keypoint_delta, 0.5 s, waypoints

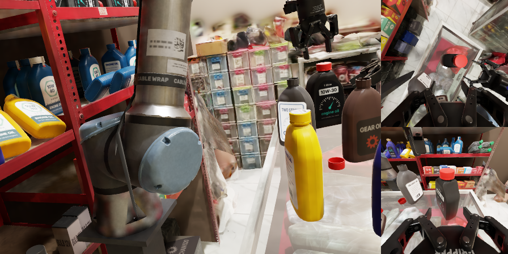R 482 254 1069, -82 50 28, 32 0 95, 87. L 365 132 1030, 12 99 7, 98 -13 17, 71. Camera 380, -4 28 96, 99 16 0

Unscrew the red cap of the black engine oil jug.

R500500500502500504499500496 L557510573477514452466490515
